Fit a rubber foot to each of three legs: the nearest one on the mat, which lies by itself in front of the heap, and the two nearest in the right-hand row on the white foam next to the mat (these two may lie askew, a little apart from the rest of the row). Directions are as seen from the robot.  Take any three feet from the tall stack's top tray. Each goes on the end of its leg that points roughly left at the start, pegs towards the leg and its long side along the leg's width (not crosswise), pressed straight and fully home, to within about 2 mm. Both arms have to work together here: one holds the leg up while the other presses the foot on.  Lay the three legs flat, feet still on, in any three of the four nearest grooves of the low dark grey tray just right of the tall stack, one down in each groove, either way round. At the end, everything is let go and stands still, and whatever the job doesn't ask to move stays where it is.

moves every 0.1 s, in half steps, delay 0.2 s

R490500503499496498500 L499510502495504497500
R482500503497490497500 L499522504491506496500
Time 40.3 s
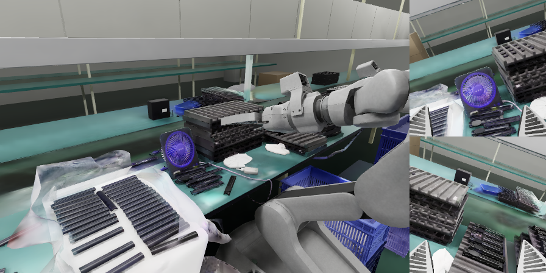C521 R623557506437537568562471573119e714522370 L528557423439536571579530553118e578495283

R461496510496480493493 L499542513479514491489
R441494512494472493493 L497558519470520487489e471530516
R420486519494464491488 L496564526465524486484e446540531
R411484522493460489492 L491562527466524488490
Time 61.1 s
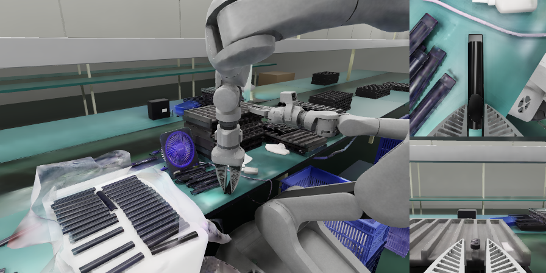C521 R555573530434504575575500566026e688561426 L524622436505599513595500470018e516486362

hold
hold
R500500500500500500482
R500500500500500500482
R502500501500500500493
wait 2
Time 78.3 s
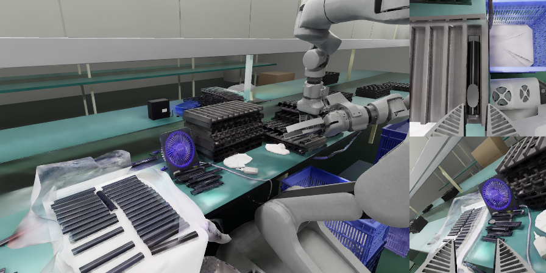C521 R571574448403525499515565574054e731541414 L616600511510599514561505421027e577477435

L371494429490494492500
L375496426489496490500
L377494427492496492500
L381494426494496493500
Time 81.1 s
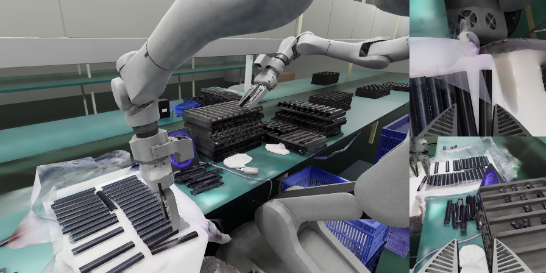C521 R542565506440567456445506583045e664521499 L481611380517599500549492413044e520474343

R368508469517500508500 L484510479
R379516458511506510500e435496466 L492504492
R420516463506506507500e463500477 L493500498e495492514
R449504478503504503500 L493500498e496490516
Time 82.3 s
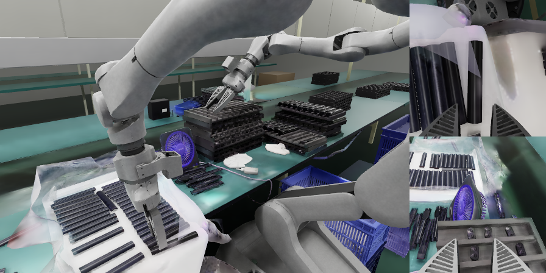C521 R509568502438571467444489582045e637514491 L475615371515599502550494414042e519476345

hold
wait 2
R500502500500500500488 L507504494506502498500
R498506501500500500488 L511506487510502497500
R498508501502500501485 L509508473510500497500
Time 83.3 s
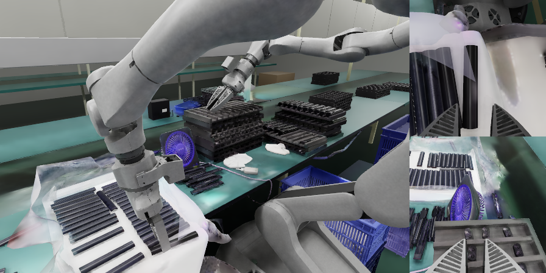C521 R508568503437571468445488583022e638515491 L478616370517598510550500413042e520477342

R501516498 L482486511
R501512498 L487492507
R499512498 L496498499
R499510496 L500502492
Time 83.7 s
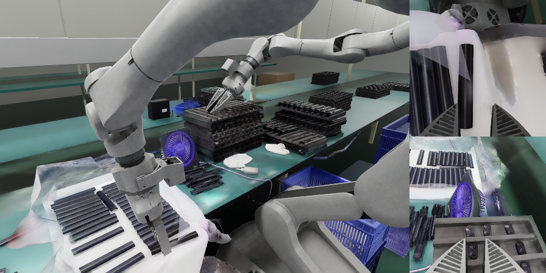C521 R508571503437571469445488583022e638516491 L478616369517598510550500413042e519476343

R501508496 L499500496e497496513
R501508496 Le495496514
R499506496 L490492511
R499504496
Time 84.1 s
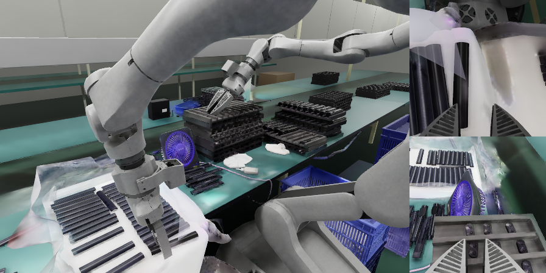C521 R508572503437571469445488583022e638516491 L478617367517598509550499413042e519476344

R501504498 L503502495
R501504498 L503502497
hold
hold
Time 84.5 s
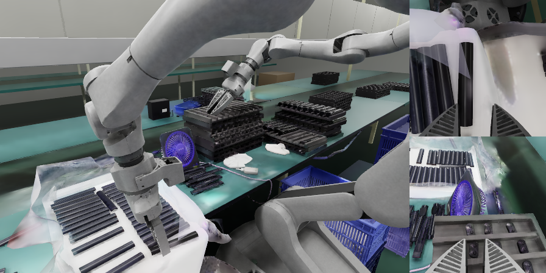C521 R508572503437571468445488583022e638516491 L478616368517598510550500413042e519476345

hold
hold
R499502498498500501486
R499502498498500501486
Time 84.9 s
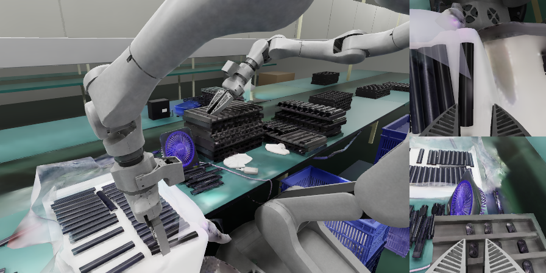C521 R508572503437571468445488583022e638516491 L478616368517598510550500413042e519476345

R500502500499500498495
hold
hold
hold
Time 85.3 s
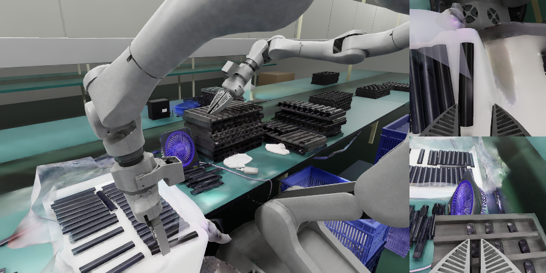C521 R508573503437571468445488582010e638516490 L478616368517598510550500413042e519475345

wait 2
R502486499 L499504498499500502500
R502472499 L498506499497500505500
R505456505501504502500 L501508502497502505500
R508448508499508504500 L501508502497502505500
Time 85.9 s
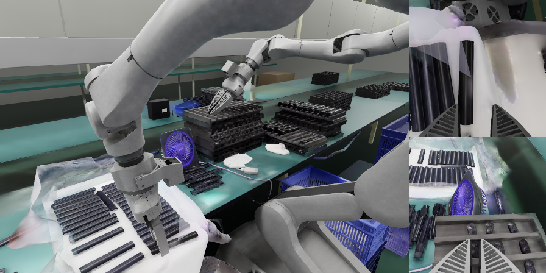C521 R508572502437571468444488582010e638516491 L477617368515598509550500413042e519475344

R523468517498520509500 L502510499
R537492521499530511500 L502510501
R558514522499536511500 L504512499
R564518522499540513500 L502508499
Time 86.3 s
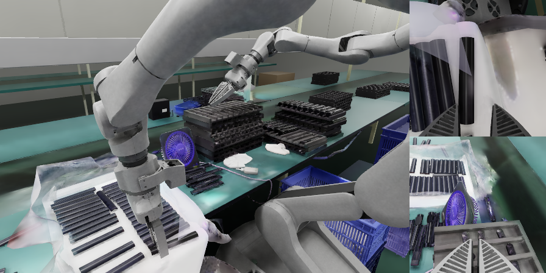C521 R510563505431567475454485587006e645518494 L477618368513599507549500413042e520474343

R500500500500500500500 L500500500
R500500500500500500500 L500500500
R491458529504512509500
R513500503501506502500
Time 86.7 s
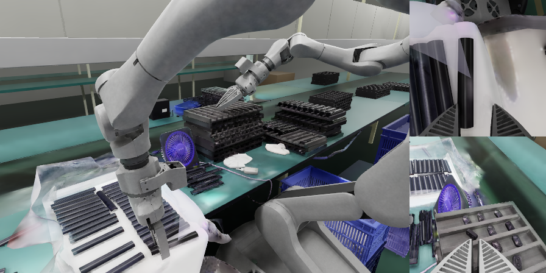C521 R516567506426565483466485593006e657528493 L477619368513599507549500413042e519475344

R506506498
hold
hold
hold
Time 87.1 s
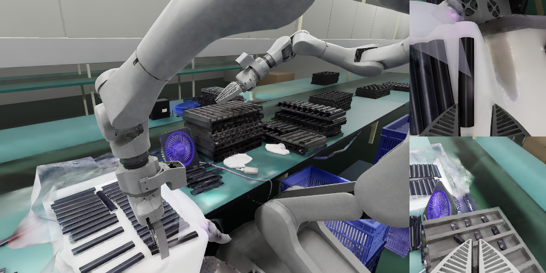C521 R515562510422562489471481594006e658528493 L477619368513599507549500413042e519475344

R488500487498498501500
R477506475498496499500 L502502499
R473514470498482492519
R474516474498470486519 L502504499
R475504492501468487525
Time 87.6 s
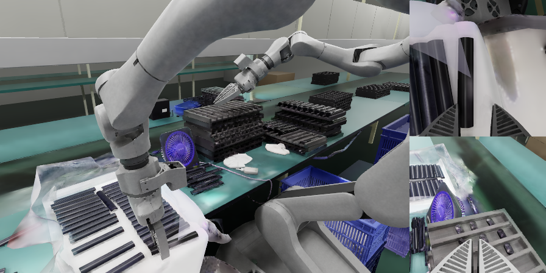C521 R513564505424563485468483593010e655527493 L477620368513599507549500413042e519475344

R477496498501470489516 L500502500
R482494503500482494512 L500502500
R485490504501490498506
R494496502 L500502500500500500494
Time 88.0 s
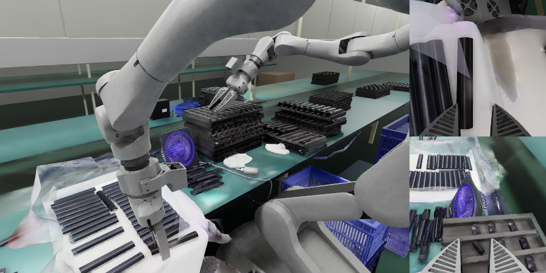C521 R510568502435570469447489584038e643518493 L477620368513599507549500413042e519475344

R497496503 L500502500500500500494
L499502498500500500489
L501502496500500500492
L501502496498500501488
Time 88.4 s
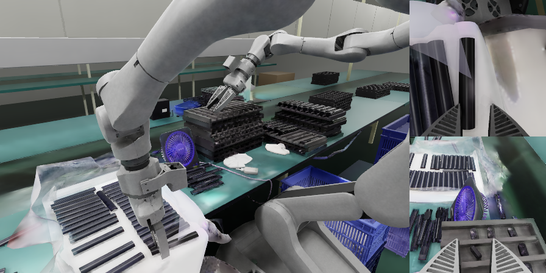C521 R509568501437570467445489582042e639515492 L477620368513599508549500413035e519475344

L500502494498500499493
L502502493499500498492
L502502493500500500495
L500502494
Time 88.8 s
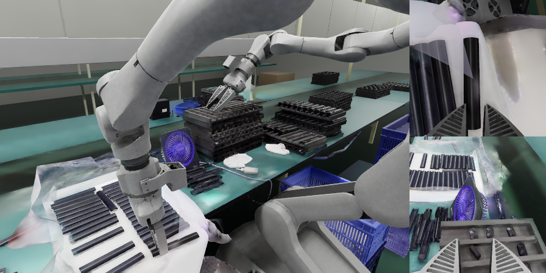C521 R509568502437570467444489582042e639515492 L477620369513599508549500413020e519475344

L501502496
L501502496
L501502496
L501494498
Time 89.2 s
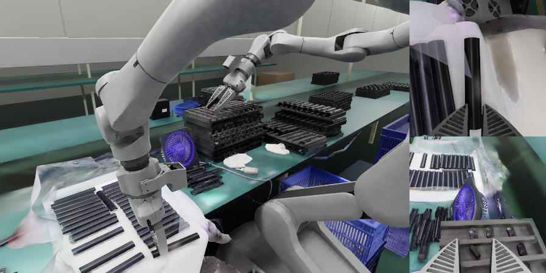C521 R509568502437570467444489582042e639515492 L477620368513599508549501413017e519475344

L499486498
L499482502500500500516
L497482511502500499516
L496486509502500499519
L497488511502500501511
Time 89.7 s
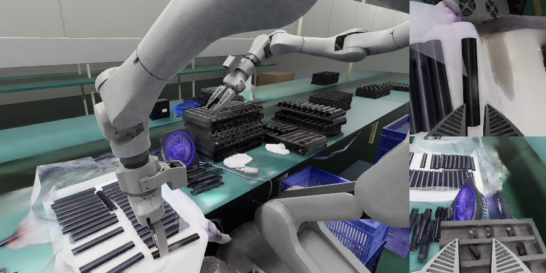C521 R509568502437570467444489582042e639515492 L477618367513599506549499413026e520474342

L494490510502498501506
L498496509
L498498509
L498498509
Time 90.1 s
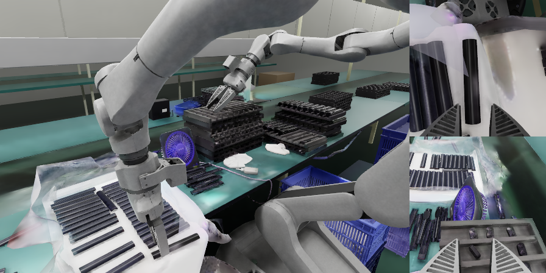C521 R509568502437570467444489582042e639515492 L477617367513599506549499413039e520474341

L496498509
L498498507
L497498505
hold
hold
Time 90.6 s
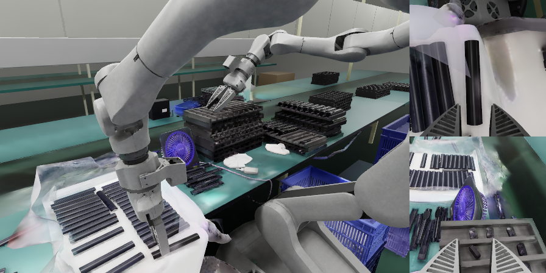C521 R509568502437570467444489582042e639515492 L477617368513599507549500413039e520474341

L499500502500496500500
L497504503500490500500
R498502499500500500493 L499508502500492500500
R496504499500500500493 L504514499
R495506497500500500488 L504514499
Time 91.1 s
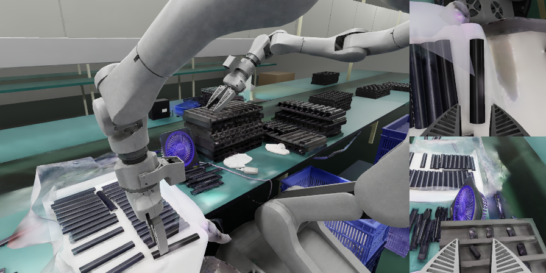C521 R509568502437570467444489582042e639515492 L476617368512599508552500415039e520474341

R495506497500500500493 L501514498
R498508499 L499512496
R498512501 L498510494
R501514502 L499508496
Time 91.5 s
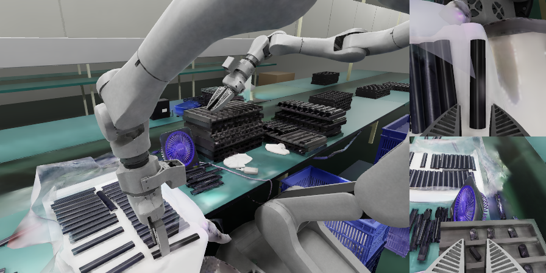C521 R508568501437571467444489582026e638515492 L477619369513599508553500415039e520475343

R500516500 L499506496
R500514500 L497504497
R499512498 L497504497
R502510499 L497504497
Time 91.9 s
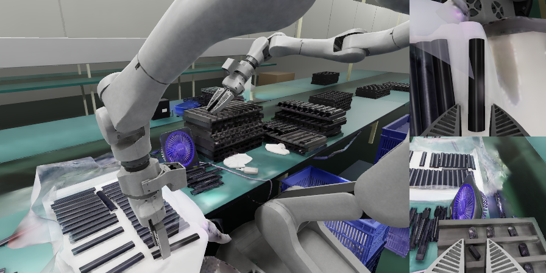C521 R508570502437570467444488582026e638515491 L477621369513599508553500415039e519476344

R502510499 L497502497
R502508499500500500483 L497500497498500501474
R500506500500502500483 L497500497498500501474
R501506502500502500493 L497500497500500500488
